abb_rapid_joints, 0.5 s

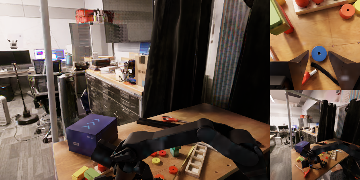R joints 30 119 96 -49 21 49, 436 179 19, 42 -17 -89, -38 -93 0, 45. Camera 51 462 506, 71 -65 -27, -68 -73 -2
MoveAbsJ [29.7,119.4,95.7,-48.8,20.7,48.6], vmax, fine, tool0;
g_MoveTo 45.2;

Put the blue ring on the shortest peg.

MoveAbsJ [29.7,119.3,95.3,-48.3,20.8,48.6], vmax, fine, tool0;
g_MoveTo 27.3;
